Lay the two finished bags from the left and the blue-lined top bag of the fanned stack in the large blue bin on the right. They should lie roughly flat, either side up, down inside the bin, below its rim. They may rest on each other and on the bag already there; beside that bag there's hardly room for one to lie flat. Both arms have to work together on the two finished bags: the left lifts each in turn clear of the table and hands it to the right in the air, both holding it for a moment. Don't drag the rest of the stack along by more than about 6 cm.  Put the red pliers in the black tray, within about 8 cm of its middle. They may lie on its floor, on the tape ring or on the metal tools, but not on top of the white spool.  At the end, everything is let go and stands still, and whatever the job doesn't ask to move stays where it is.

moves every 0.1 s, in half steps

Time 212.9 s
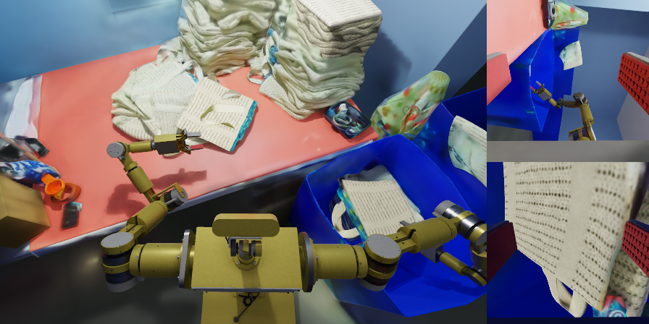C562 R692832330475567570523574437082e682712297 L452747409598508517507401510082e407771339

hold
hold
L498516513496492505500e501510493
L494550542488474516500e495530475
L484580566484458525500e490552453
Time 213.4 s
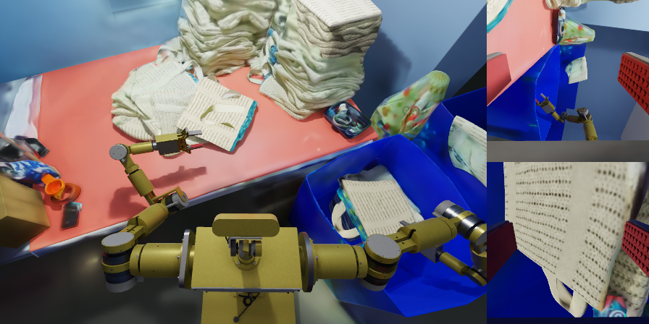C562 R692832330475567570523574437082e682712297 L451754416594517530512402516082e406775336

L474586569489450526500e489564438
L471564555498450522500e491564430
L477532533503460514500e492552436
L487510514504478507500e496530459
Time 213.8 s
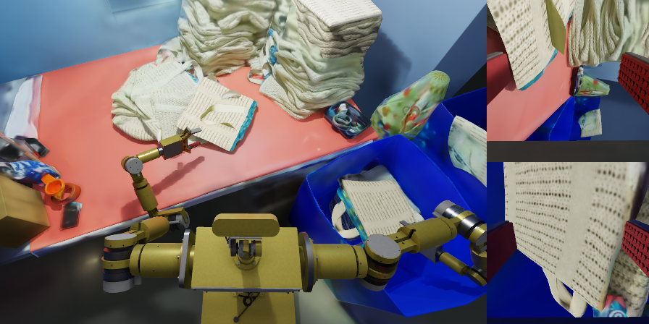C562 R692832330474567570523574437082e682712297 L445764427576529558518404523082e405786323

L496504502501492502500e499512485
hold
hold
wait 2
L494506506498498501500e494502497
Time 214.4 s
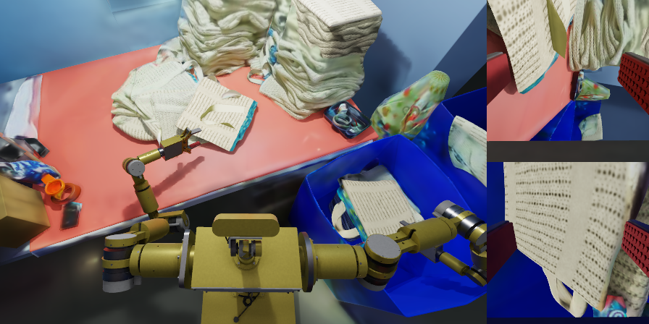C562 R692832330474567570523574437082e682712297 L445765427574529560518404523082e405787322

L478524521495488507500e477508492
L457544537492476514500e461514483
L443554542492470518500e445516475
L439554543495468521500e434516470
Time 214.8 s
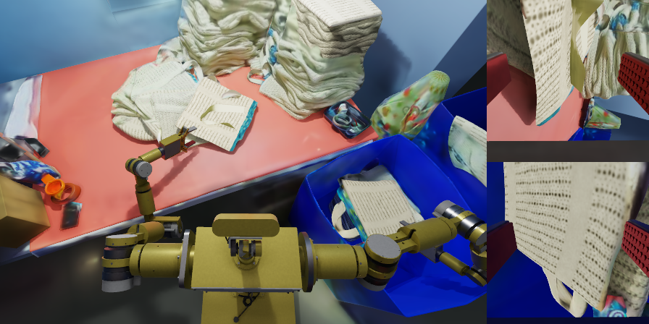C562 R692832330474567570523574437082e682712297 L434774436558539572522408533082e395790318

L445546537502470520500e426514465
L463532527508474519500e425510463
L484520513512480518500e430506463
L509510500515490515500e436502467
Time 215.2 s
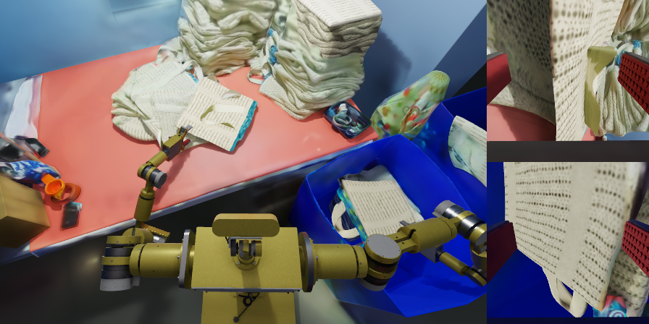C562 R692832330474567570523574437082e682712297 L428778441538540584528409531082e380792311

L526506488514498508500e447500470
L528506485510502506500e460498476
L522506486506502503500e476498486
L510504492e491500491
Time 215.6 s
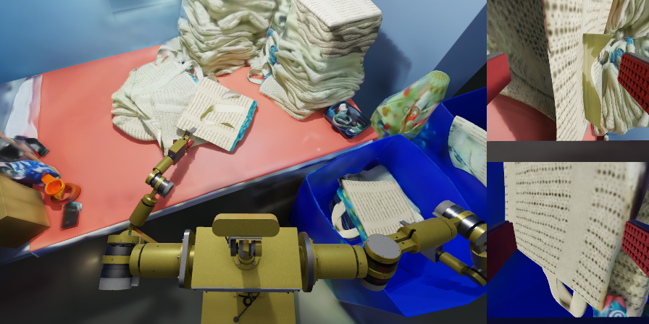C562 R692832330474567570523574437082e682712297 L432779439537535586530408524082e370790307

L501504497e520510496
Le526510497
Le525510495
Le525512495
L509504520e506496515
L528512564e521486550
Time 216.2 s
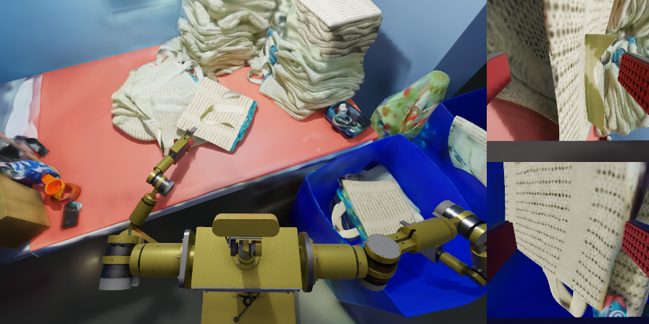C562 R692832330474567570523574437082e682712297 L434780443536535586531408524082e370789309

L541512592e532476571
L531504574e525478559
L513498532e512490526
L526498543e519486535
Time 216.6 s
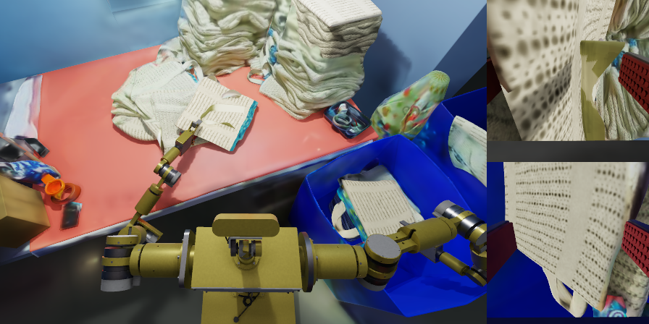C562 R692832330474567570523574437082e682712297 L438781454537534586530408524082e373787318

L508496511
hold
hold
L500498500506500499460
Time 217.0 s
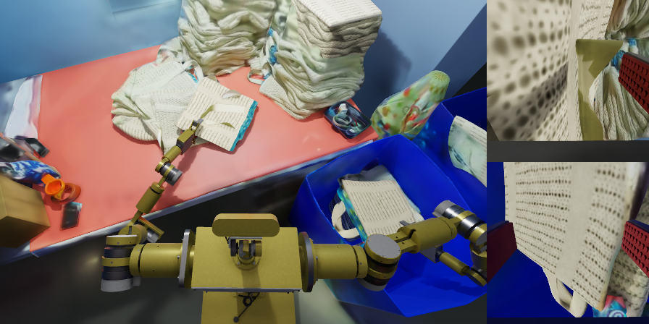C562 R692832330474567570523574437082e682712297 L439781455537533587530407523078e375787318

L500496500510500497460
L499500498511500496460
L500498500516500496460
L499498498515500494467
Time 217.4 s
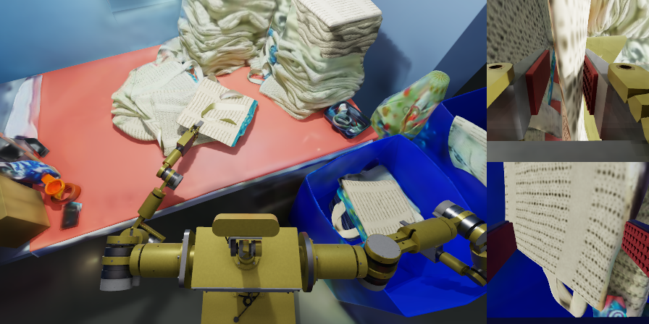C562 R692832330474567570523574437082e682712297 L440779455538522590527404512021e376790312

L499496498515500494477
L499490498515500494482
L500484500515500494482
L498478501513500495482
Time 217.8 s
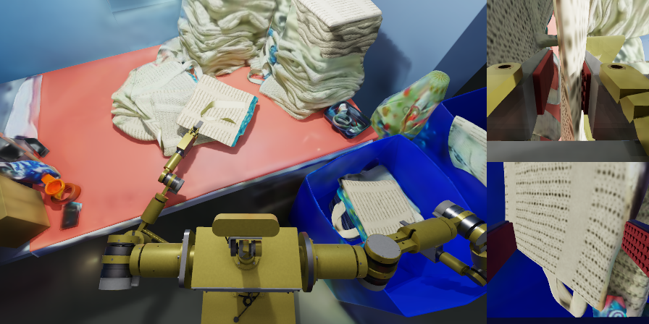C562 R692832330474567570523574437082e682712297 L439777455539511591524403501018e380794307

L499476498511500496490
L500472500510500497490
L500474500508500498490
L500474500
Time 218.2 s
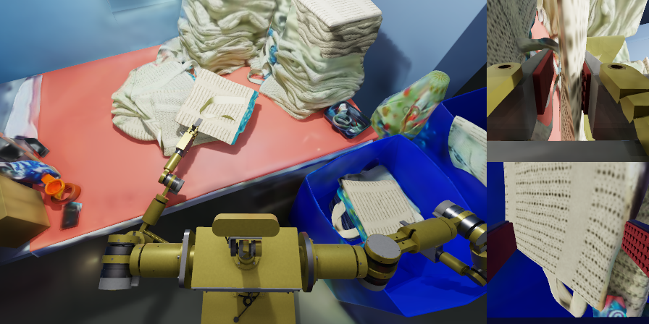C562 R692832330474567570523574437082e682712297 L439771455539504592522403495018e381794306

L500474500
L500482500
L500482500
L500474500
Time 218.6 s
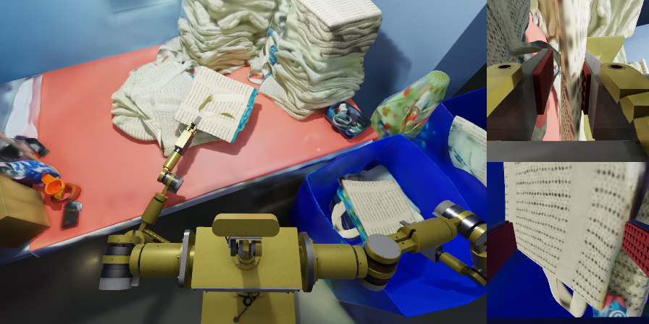C562 R692832330474567570523574437082e682712297 L439767455539503592522403494018e381794307

L500482500
L500494500e489496504
Le489496504
hold
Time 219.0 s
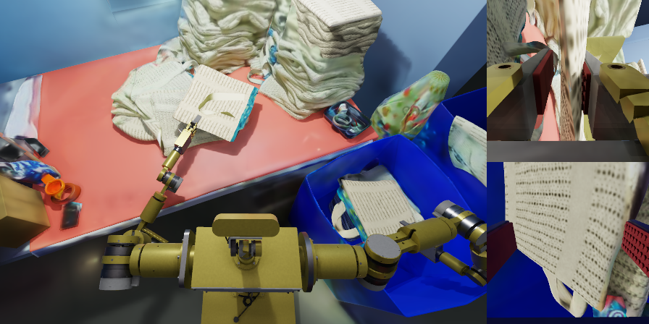C562 R692832330474567570523574437082e682712297 L439765455539503592522403494018e379793308

hold
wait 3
L498500501497500499490e499498503
L497500504495500496490e507500505
L498498505492500493490e520502507
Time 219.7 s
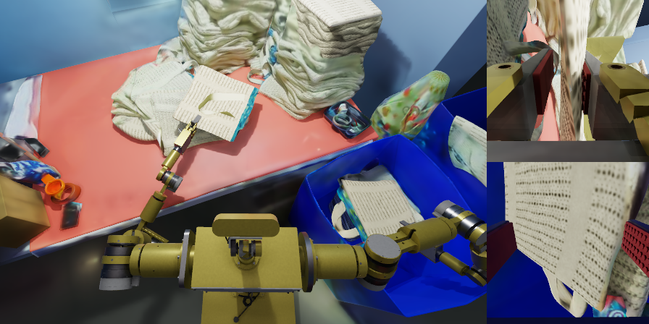C562 R692832330474567570523574437082e682712297 L439766455539505592520402497018e380793309

L505500504485502490490e532502512
L520496498486508487490e537500514
L537490489486514487490e543500515
L556482476486518487490e546498518
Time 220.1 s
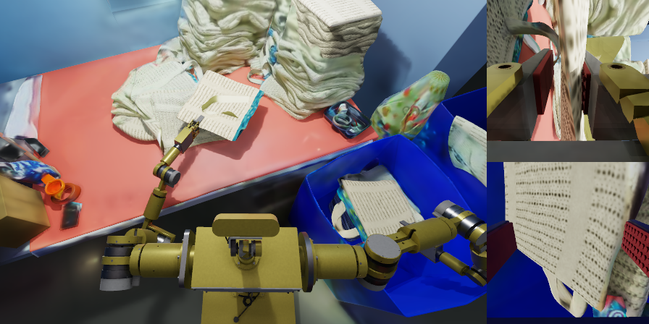C562 R692832330474567570523574437082e682712297 L445766453547512588512401507018e388793312

L572470465490524485490e545498516
L578462455495528487490e544496514
L575454450500530488490e541496512
L568452449503528489490e536494512
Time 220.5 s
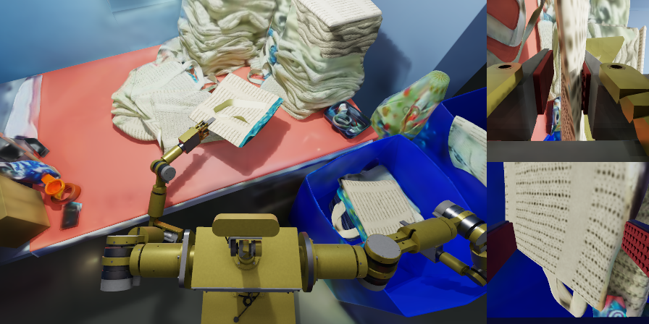C562 R692832330474567570523574437082e682712297 L461758444565510575505400508018e397792315

L552456458502520492490e528496510
L531472474503512496490e515496507
L512488489e505498502
L503498496
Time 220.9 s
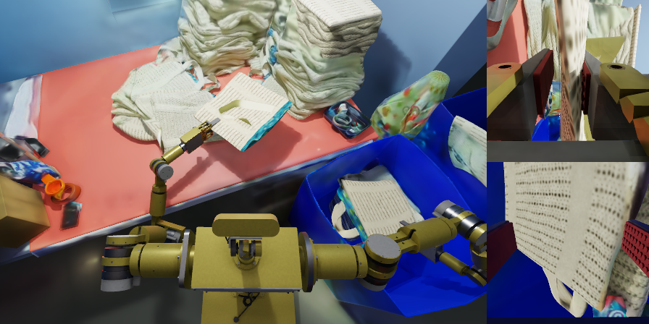C562 R692832330474567570523574437082e682712297 L466753439570507571503400506018e400792316

hold
L504498498
L504498498
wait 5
R444462556521496509500e501490490
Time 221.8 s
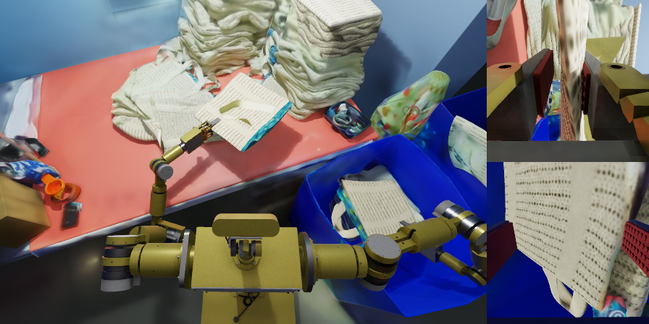C562 R690830332473564572522577440082e682711296 L467753439571507570503400506018e400792316

R320346671572486531500e504476466
R365372633556490524500e503482473
R362314628568488524500e503486469
R386346596556490519500e502490474
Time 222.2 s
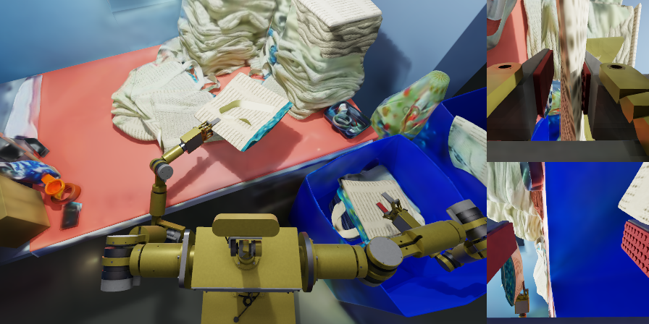C562 R657796362457517589509599485082e682708290 L467753439571507570503400506018e400792316

R429374562540494515500e501494481
R454418532525494509500e500496488
R490476510508498502500
hold
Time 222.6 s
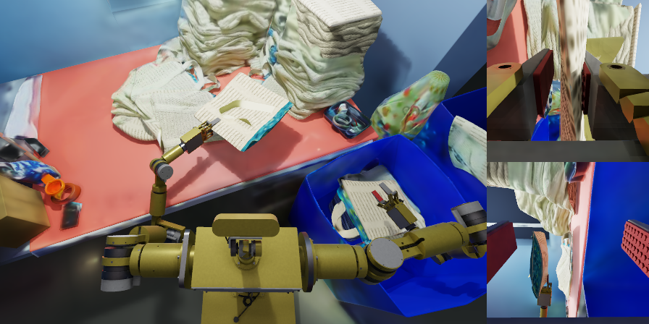C562 R650783367454502589504600500082e683707289 L467753439571507570503400506018e400792316

hold
hold
R491498521502502499500e499500507
R464486577507504501500e495506532
R424468640513504502500e485512565
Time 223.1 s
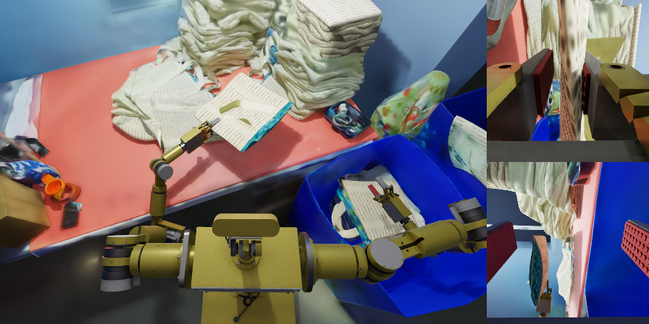C562 R644782379456499590504600503082e681708294 L467753439571507570503400506018e400792316

R373448681515502503500e473512592
R319428695513498507500e459508613
R266414676506490511500e444498622
R219404633499480510500e428486622
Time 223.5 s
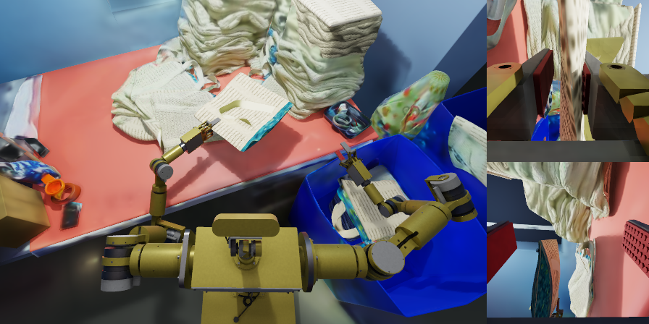C562 R610769415455492589501600510082e674709314 L467753439571507570503400506018e400792316

R197404575494472506500e417474614
R197414513491464500500e414468597
R228428466490462499500e419466576
R293446447492468498500e433470553
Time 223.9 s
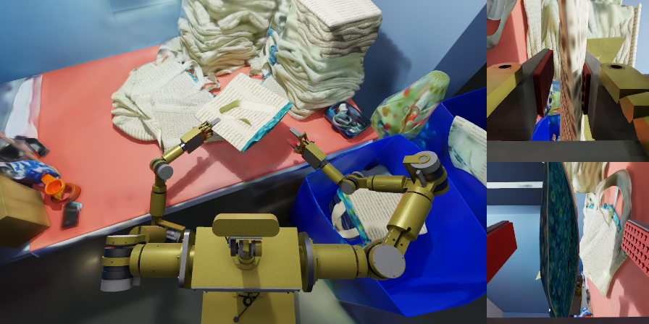C562 R543750420433498574498600502082e655702336 L467753439571507570503400506018e400792316

R378470457495480496500e459482529
R455488481499492498500e485494510
R492496498
hold
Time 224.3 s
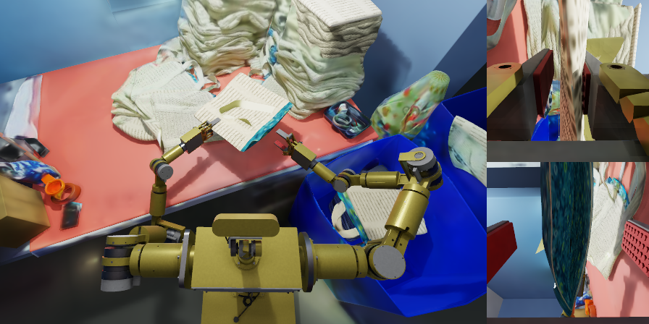C562 R532748416429500570500600500082e651700339 L467753439571507570503400506018e400792316

hold
hold
R487502514e491510509
R453504547502500499500e468528529
R416504580e442548548
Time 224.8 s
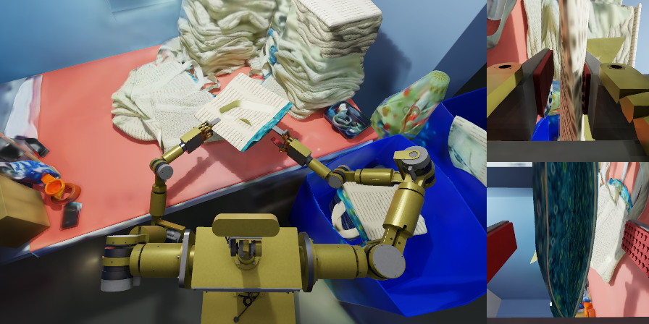C562 R525748423429500570501600501082e646704343 L467753439571507570503400506018e400792316

R402502592e429558550
R413502582e433556541
R442500552497500504500e454540525
R477498520e482516510
